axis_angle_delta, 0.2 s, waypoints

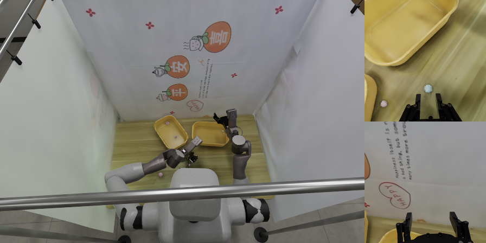R 573 -222 250, 95 17 -28, 17 -99 -3, 70. L 391 -49 62, 36 -47 -81, -79 -61 0, 27. Camera -115 32 1295, 53 -1 -85, -5 -100 -2

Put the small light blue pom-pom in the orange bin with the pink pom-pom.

left position: 0.1 -0.2 -0.6; gripper: 2.8
